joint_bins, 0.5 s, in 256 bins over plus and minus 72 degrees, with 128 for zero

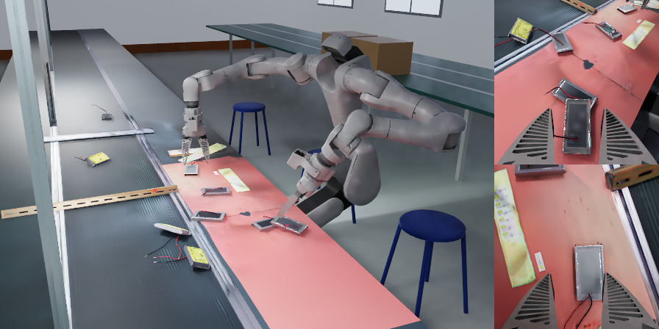R joints -17 -83 -61 -106 9 -36 78, 445 -403 48, 1 15 -99, 96 -28 -4, 91. L joints 129 58 -55 -146 -43 59 -45, 300 250 86, 31 -48 -82, -76 -65 9, 88. Camera 965 1688 815, -32 -88 -34, -94 34 0

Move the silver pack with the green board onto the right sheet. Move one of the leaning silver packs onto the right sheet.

131 129 124 132 128 131 127 193 132 128 128 129 128 124 131 186
